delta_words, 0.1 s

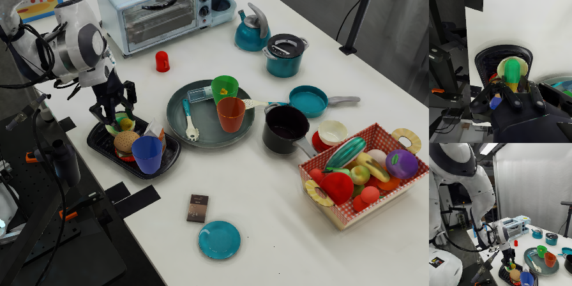R -242 926 821, 24 95 -20, 64 0 77, 48. Camera 982, 0 78 63, 100 0 0

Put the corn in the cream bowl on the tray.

R up 2 near 1 open 9
